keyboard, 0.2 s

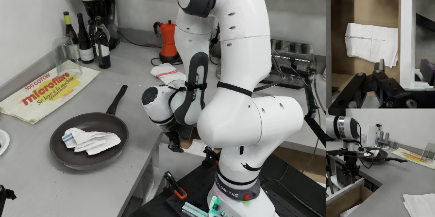R 85 868 845, 39 90 20, -31 33 -89, 57. Camera 1088, 0 62 78, 100 0 0

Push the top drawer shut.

> a8 f3 s24 k2 j1 z22
